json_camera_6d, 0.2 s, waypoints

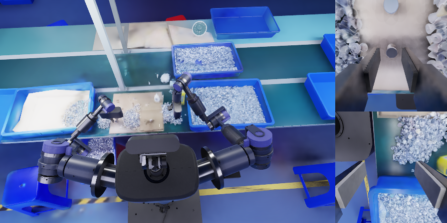R 56 16 1256, 0 48 88, -7 -87 48, 61. L -399 71 1405, 1 48 88, 100 -5 2, 27. Camera 1286, -1 -48 -88
{"right": {"position": [0.056, 0.016, 1.256], "rotation": [-0.998, 0.062, -0.034, -0.070, -0.873, 0.482], "gripper": 0.061}, "left": {"position": [-0.399, 0.071, 1.405], "rotation": [-0.053, -0.875, 0.481, 0.999, -0.050, 0.020], "gripper": 0.027}}

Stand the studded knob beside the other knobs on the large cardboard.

{"right": {"position": [0.056, 0.016, 1.256], "rotation": [-0.998, 0.061, -0.034, -0.070, -0.873, 0.482], "gripper": 0.060}, "left": {"position": [-0.399, 0.069, 1.401], "rotation": [-0.054, -0.875, 0.481, 0.999, -0.051, 0.020], "gripper": 0.026}}
